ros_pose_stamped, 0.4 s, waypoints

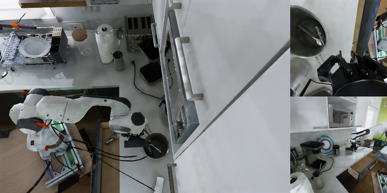R 462 -306 133, -12 9 -99, -88 46 15, 42. Camera 358 -620 1315, 25 39 -89, 85 -52 1
pose: {position: {x: 0.4623, y: -0.3059, z: 0.1330}, orientation: {x: 0.515, y: -0.854, z: -0.070, w: 0.028}}
gripper: {position: 0.0424}

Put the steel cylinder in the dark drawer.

pose: {position: {x: 0.4929, y: -0.3516, z: 0.1404}, orientation: {x: 0.566, y: -0.819, z: -0.082, w: 0.052}}
